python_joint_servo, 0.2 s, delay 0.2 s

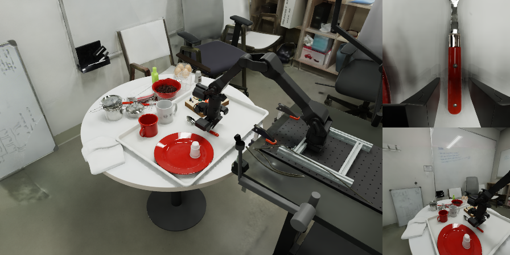R joints 6 146 92 -30 1 5, 451 45 30, 10 0 -100, 1 -100 0, 31. Camera -165 932 915, 49 -60 -63, -77 -64 1
arm.servo_j([0.101, 2.549, 1.604, -0.530, 0.010, 0.090])
arm.gripper.move(0.031)

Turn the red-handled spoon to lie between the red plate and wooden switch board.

arm.servo_j([0.102, 2.492, 1.606, -0.595, 0.010, 0.090])
arm.gripper.move(0.046)
